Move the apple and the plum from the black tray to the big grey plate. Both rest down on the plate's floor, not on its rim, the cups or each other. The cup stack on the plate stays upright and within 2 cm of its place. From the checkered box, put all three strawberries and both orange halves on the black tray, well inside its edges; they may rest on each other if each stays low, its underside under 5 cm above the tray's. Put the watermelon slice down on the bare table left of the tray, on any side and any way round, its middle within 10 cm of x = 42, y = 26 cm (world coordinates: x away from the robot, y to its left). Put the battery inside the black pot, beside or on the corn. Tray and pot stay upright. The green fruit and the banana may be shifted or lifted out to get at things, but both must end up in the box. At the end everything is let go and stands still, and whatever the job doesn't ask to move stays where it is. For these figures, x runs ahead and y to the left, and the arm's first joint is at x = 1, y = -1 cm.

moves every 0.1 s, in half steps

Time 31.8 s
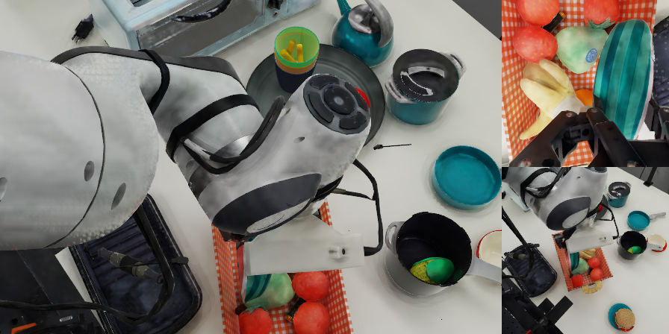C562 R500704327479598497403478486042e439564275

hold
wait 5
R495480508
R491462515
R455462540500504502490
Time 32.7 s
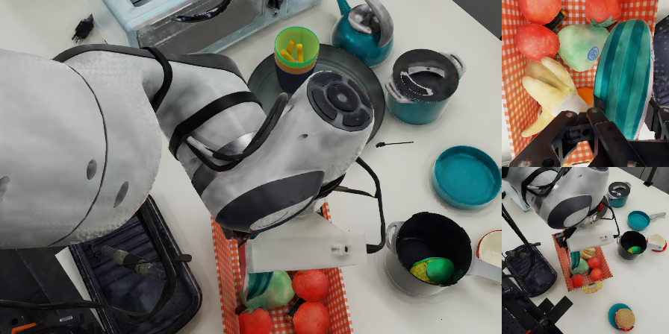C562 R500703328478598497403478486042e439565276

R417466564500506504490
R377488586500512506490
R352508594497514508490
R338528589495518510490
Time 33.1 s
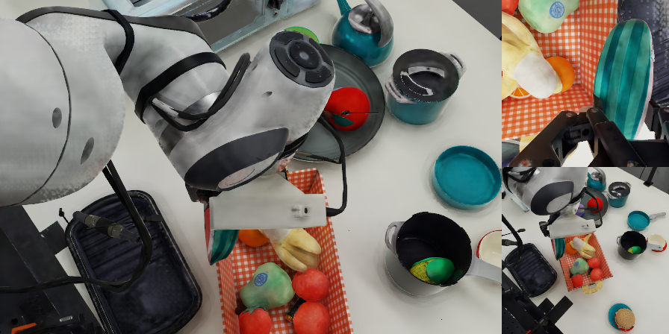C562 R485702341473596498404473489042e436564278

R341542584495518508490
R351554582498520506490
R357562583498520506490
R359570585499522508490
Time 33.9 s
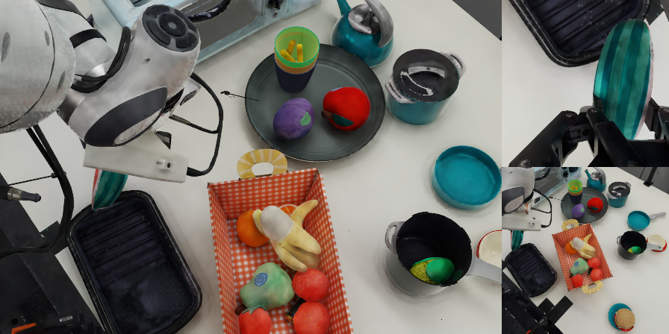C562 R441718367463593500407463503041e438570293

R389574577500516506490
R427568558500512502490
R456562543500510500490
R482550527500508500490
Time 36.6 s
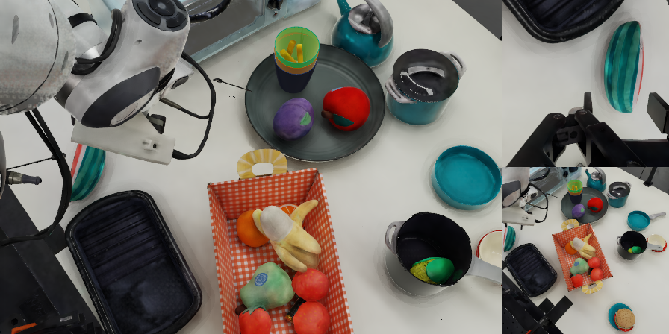C562 R443715373463593501407463510057e438571294

R613410397495488508491
R616442381493486507494
R617466373493486509500
R615486371493484509500
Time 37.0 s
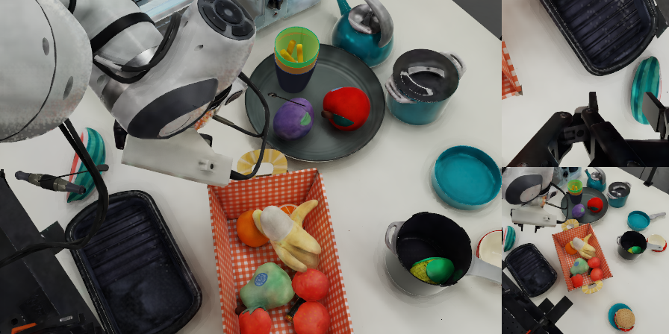C562 R460707359463593497407463508049e436566286

R612496375493484509500
R610506376493482509500
R608510378493482509500
R608518382495482512500
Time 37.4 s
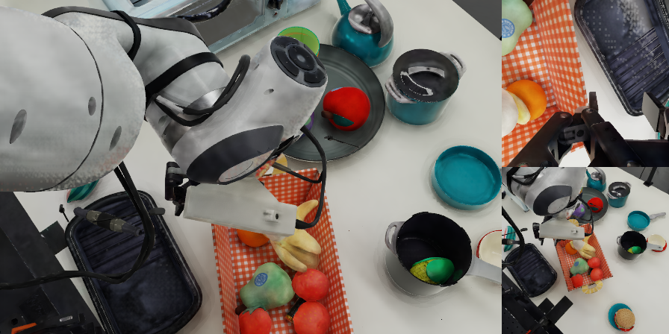C562 R480708336463592489407463505049e441567281

R610524382495484512500
R609526386495484514500
R609528388495484514500
R596526403497486512500
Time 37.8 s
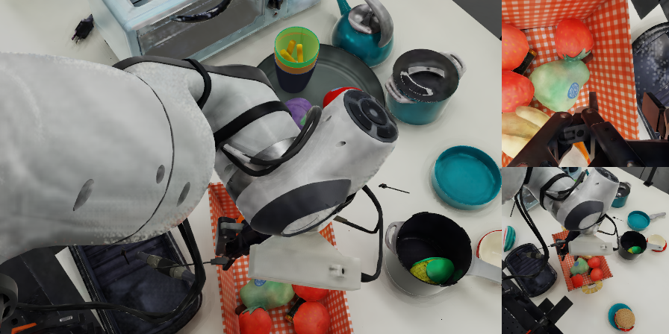C562 R498711317462591483407462502049e448570278

R585524419499490512500
R559518445501492510500
R541512463503492510500
R519508483503492510500
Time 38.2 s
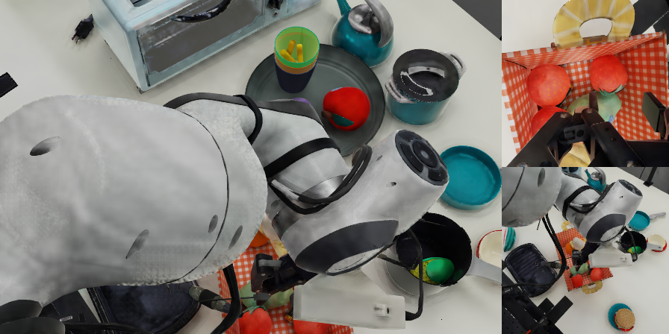C562 R508713308462591482408461501049e453574277

R506504494503492510500
R498502502503494510500
R496500502503494508500
R494500502503494508500
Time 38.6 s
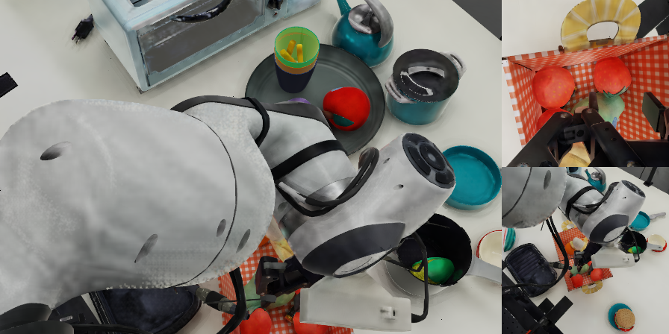C562 R509713307461590482408461501049e454575277

R494500502503494508500
R496502502503496508500
R498502504504498506500
R498502504
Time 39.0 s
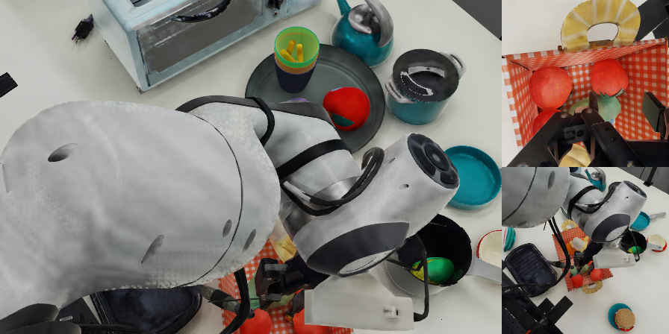C562 R508713307460589481409458498049e455575277

R498502504
R498500506
R498498506
R498498504
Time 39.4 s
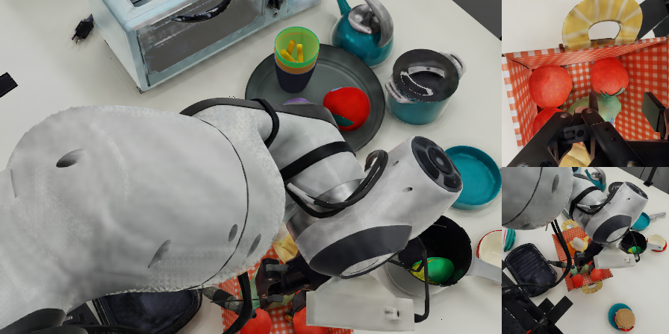C562 R508714307458589482410457498049e456576277

hold
hold
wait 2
R491518491504498496500
R483538487508496495500
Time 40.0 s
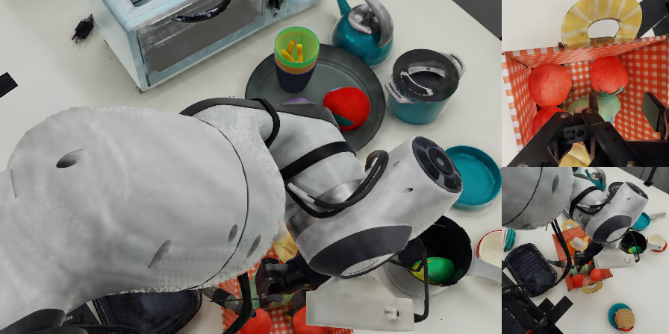C562 R508714307458589483410457497049e456576277

R471566482511496493500
R464590479513496491500
R463588483509498493500
R467580487506498494500
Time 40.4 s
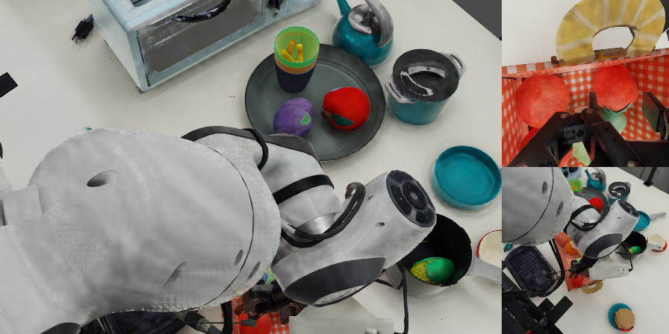C562 R504724304459590486409458494049e458577276

R477560492504500494500
R484544495502500494500
R492528497502500494500
R496518498502500494500
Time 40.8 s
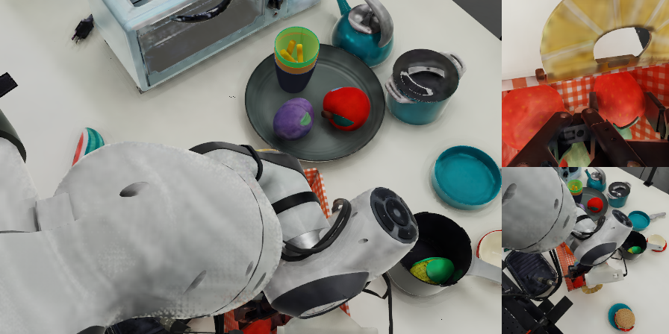C562 R501730304459590487410458494049e460579276

R500512498503500492500
R500510498503500492500
R500508498500500494460
R500504496500500494460
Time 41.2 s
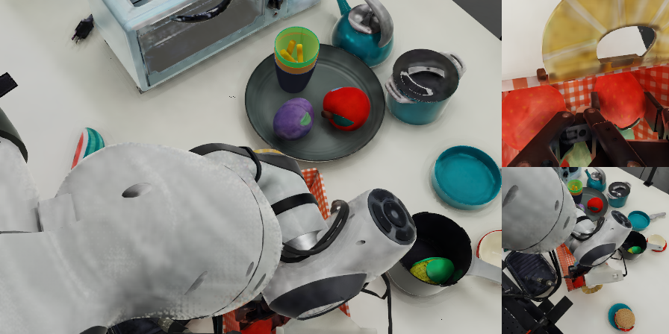C562 R501731304460591487409459494044e460579276

R500502496500500496460
R500500496500500496460
R500500496500500496460
R500498496500500496460
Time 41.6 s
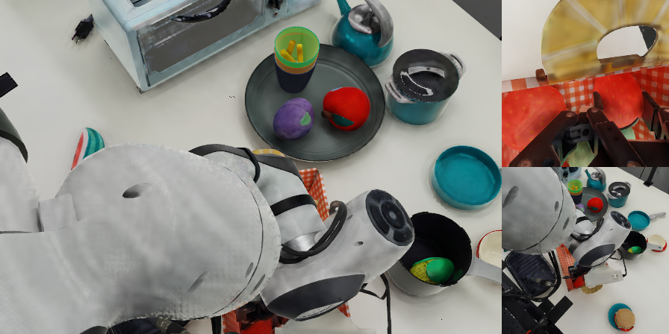C562 R501731304460591487409459494041e460579276

R506484498
R512472499
R522440504
R530414506
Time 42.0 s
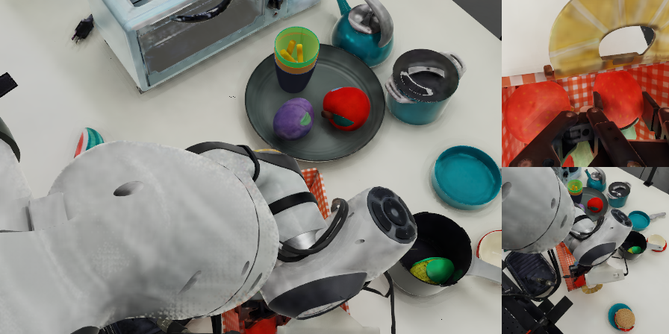C562 R503729305462592488408461494041e458578276

R528384506
R522364506
R514376505
R506396504
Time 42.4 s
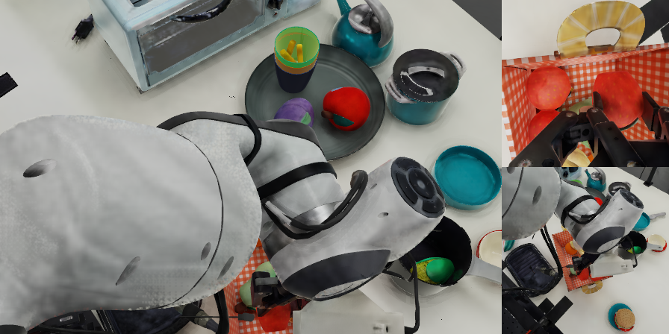C562 R507713305463592488407463494041e452572274

R500434502
R496464502
R494482500500498506490
R494490500500498506490
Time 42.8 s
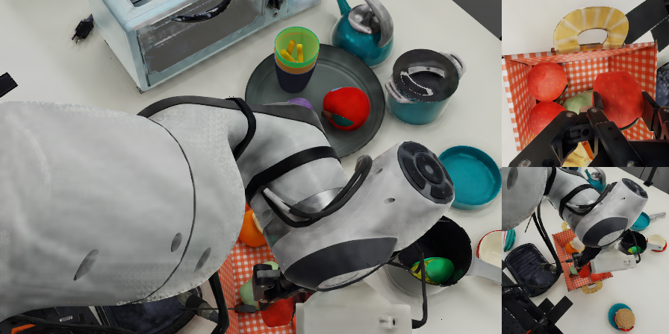C562 R507708306464592488407463494041e448570274

R494490502500498506490
R498492502
R502492504
R504496502
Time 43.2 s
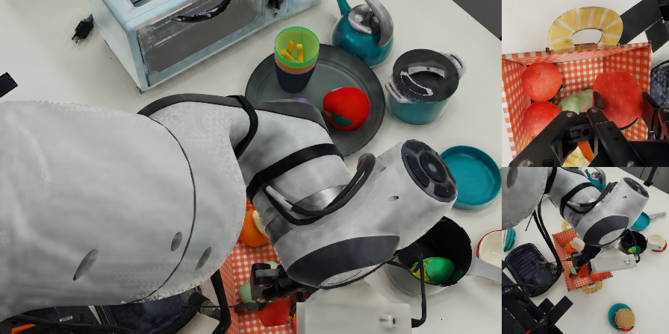C562 R507707306462592487408461493041e449570274

hold
hold
hold
hold
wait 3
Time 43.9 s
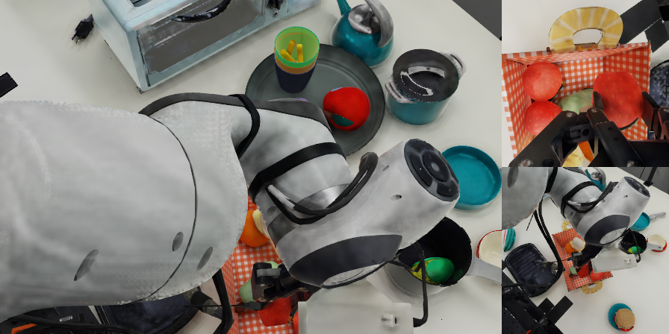C562 R507707306462591487408461493041e449570274

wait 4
R485490513
R470482528498502498490
R432478551498506498490
R396476568494512496490
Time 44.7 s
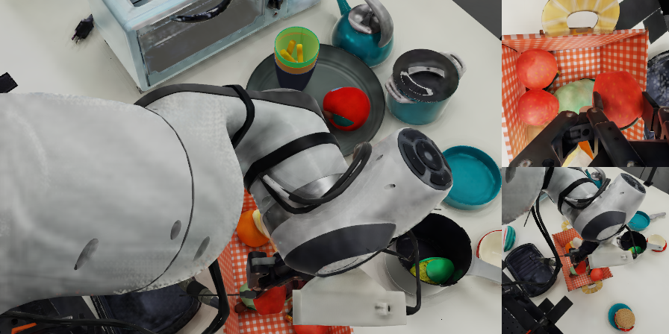C562 R504706311461591489409460493041e447569275

R361476579493518491490
R339478583491520487490
R333484583491522483490
R331490579491524481490
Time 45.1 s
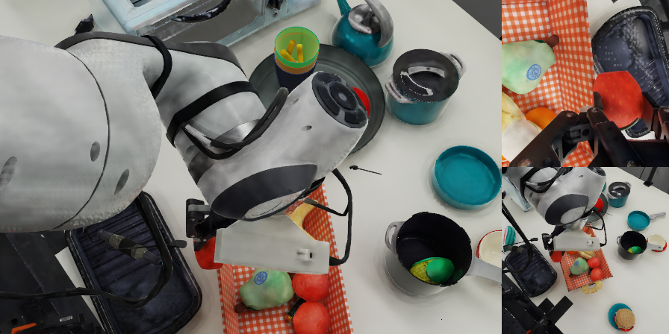C562 R482704327460591489408460501041e438565278

R336506573491526481490
R342520572491526481490
R357554563491528481490
R369582560493528481490
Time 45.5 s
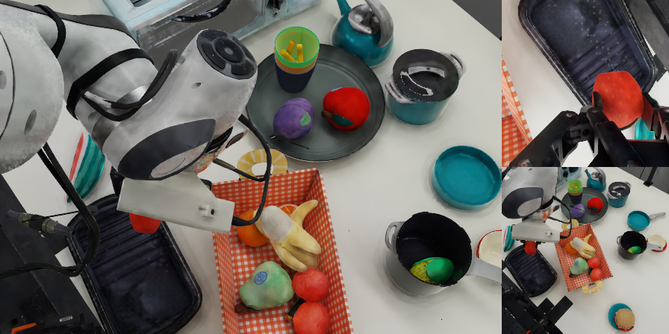C562 R458708341464593489407465512041e430563281

R402608540493524483490
R432626525495520488490
R467616509497514492490
R490602499496510494490
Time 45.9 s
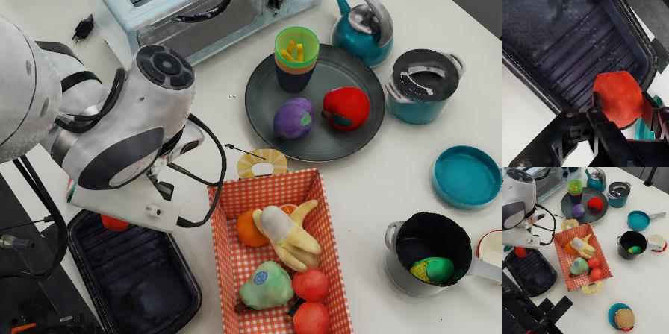C562 R446723346467594490407469519041e435567288

R504576494498508494490
R512554497498506494490
R514532499499504492490
R512516501499502492490
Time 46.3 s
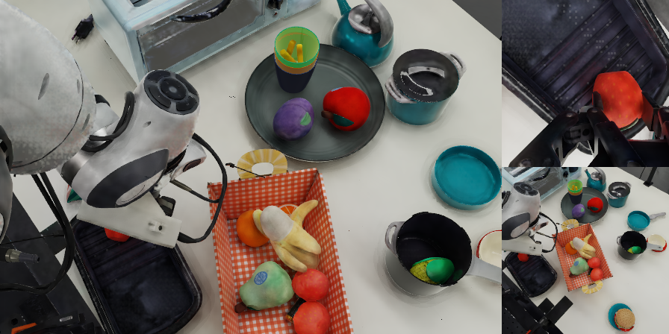C562 R446731345466593491408468521041e441572292

R510508501499502492522
R510504499499502492522
R508504499497502492522
R508504497497502492515
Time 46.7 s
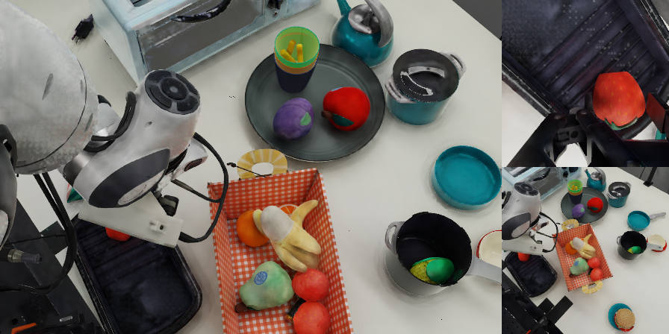C562 R446731346466594491407469522060e441572293

R506504496499500492505
R504502498
R502502496
R499500492
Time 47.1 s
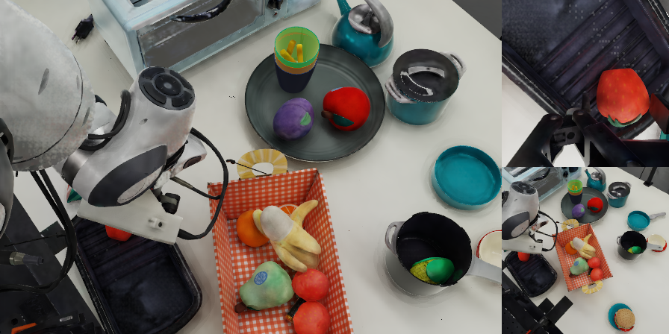C562 R447732346469595491407472522062e441572293

R499500492
R498500494
R498498496
hold
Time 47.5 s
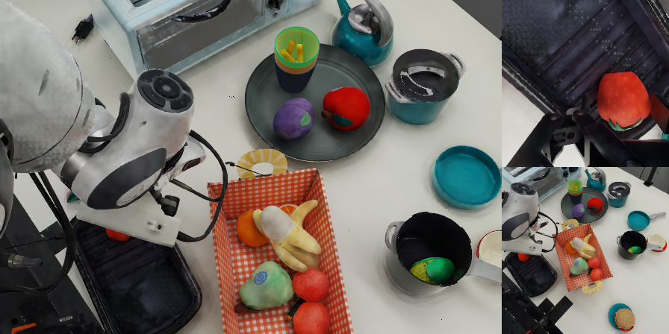C562 R447732345469595491407472522062e440572293

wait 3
R506476500
R514456503
R532418503498502498500
R546388496496504498500
R578374480495512490500
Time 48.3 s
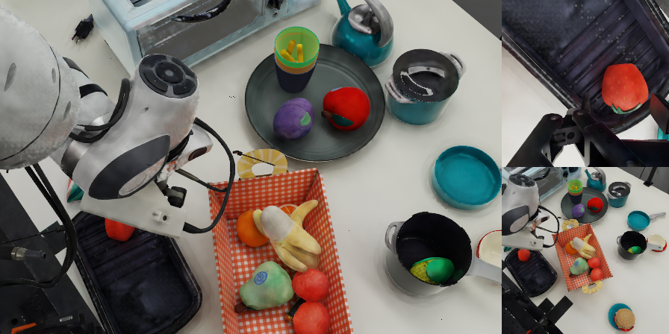C562 R452723346472596491406475522062e436568289

R605372466493520481500
R629398444492526475493
R640426425490530471493
R644462409490530471495
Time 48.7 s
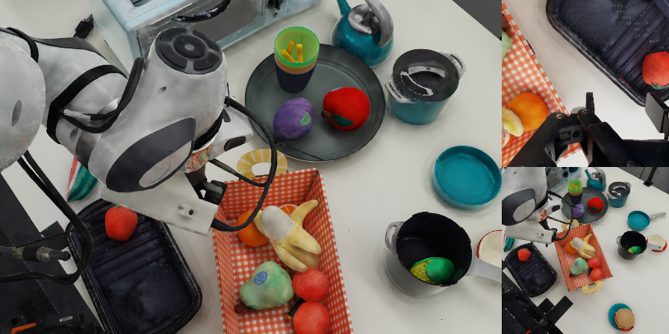C562 R470709342484598492406487532055e428562281

R642488401490532471500
R642508403490532469500
R642520407493532467500
R640528411494530469500
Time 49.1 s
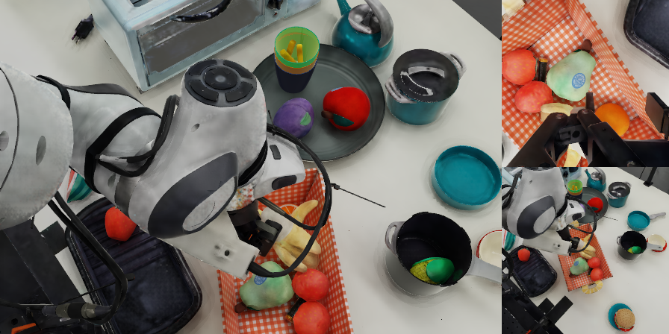C562 R492707326500599488412506547055e429561277

R637534415494530469500
R622536426496524478500
R611536439497518484500
R589530461499512492500
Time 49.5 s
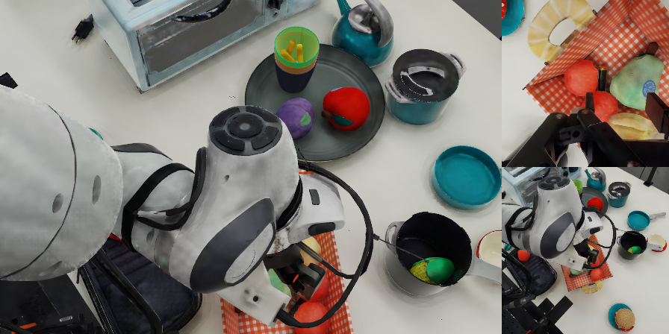C562 R511710312514598486421519558055e435563276

R572526474498508496500
R549522488
R532518497
R522516500
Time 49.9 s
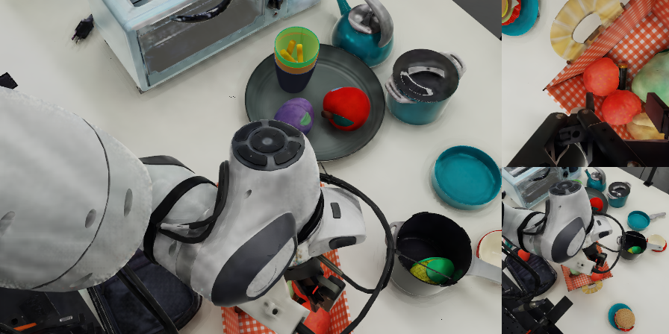C562 R516711310515598485423521560055e438564276

R518514501
R518514499
R518514499
R516514499
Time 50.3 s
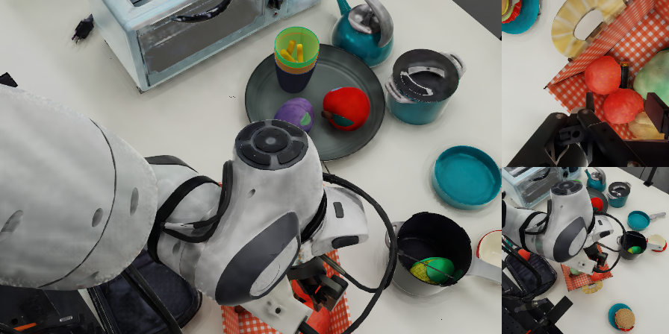C562 R518712310515598485423521560055e439565277

R512510499
R506506498
hold
hold
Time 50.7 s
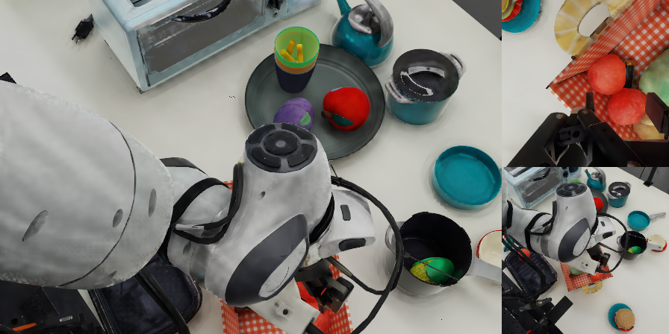C562 R519713310514598485423521560055e441566277

R496496500
R496496500
R496496500
R496496500
R496496500
R496496500
R496496498
R496496498
R496496498
R496496498
R496496496
R494498496
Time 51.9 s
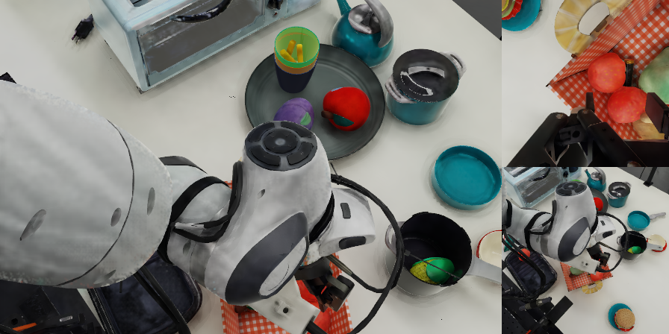C562 R519713310515598485423521560055e441566277

R494500496
R494500498
R496500498
R496500500
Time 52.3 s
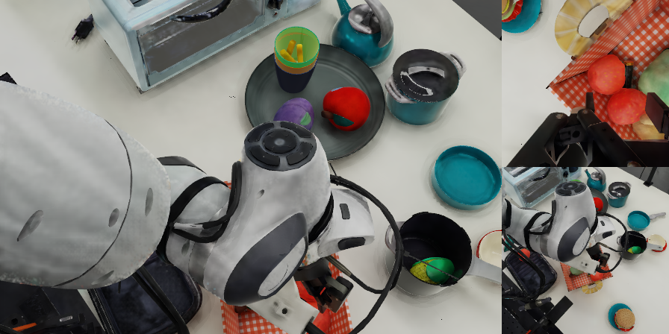C562 R519713310514598485423521560055e441566277

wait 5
R504522494
R509544489
R515574483
R524602482500502500500
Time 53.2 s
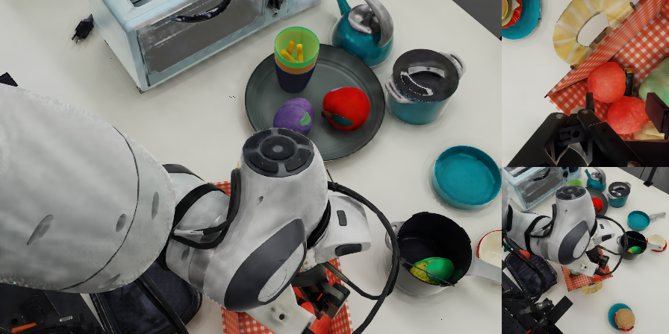C562 R518716308513598483423521560055e443567278

R527606488
R531600494
R534580503
R534562507
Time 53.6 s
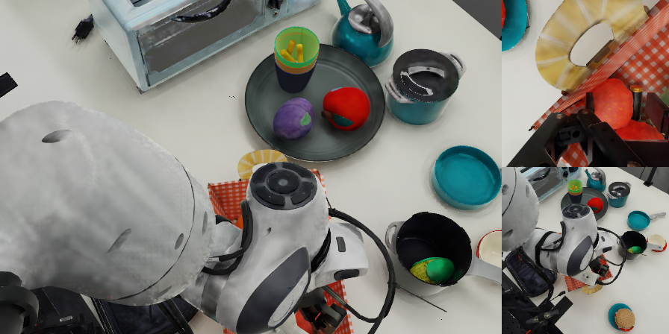C562 R518728305512598483423520561055e450573281

R531542509
R527532508
R523524508
R521520508
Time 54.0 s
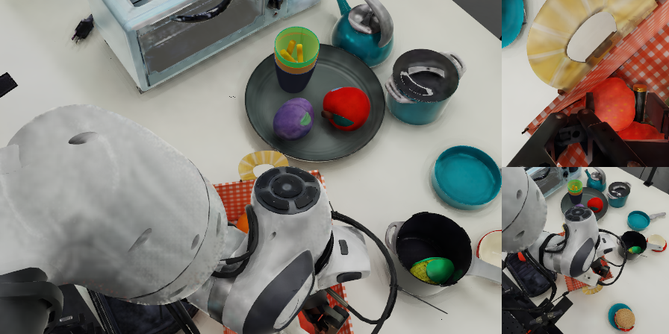C562 R519730305512598483423520561055e453575282

R521518508502498496460
R519516508502498496460
R517514507502498496460
R509512507502498498460
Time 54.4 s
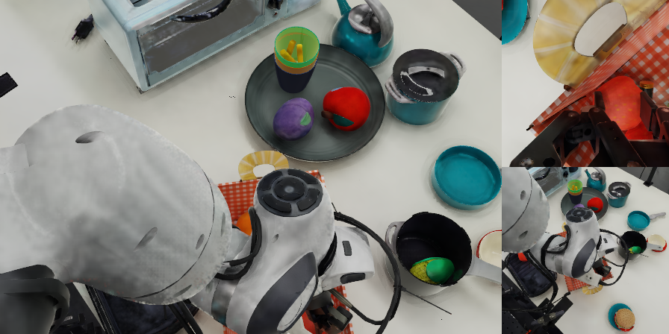C562 R521731305513598484424521561038e453576283

R506512506502498498461
R506512506502498498461
R501498508500500500461
R499484510
